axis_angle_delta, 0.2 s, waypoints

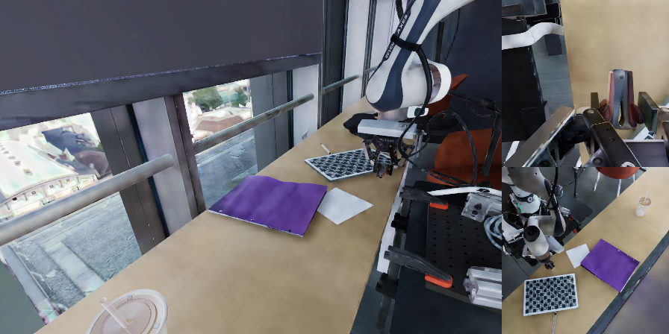R 434 -207 45, 0 -1 -100, 100 -6 0, 39. Camera 325 586 414, 58 -70 -42, -80 -60 -9

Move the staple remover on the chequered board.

position: -0.2 0.7 2.5; rotation: 0.57 0.21 -0.79 1.2; gripper: 3.9
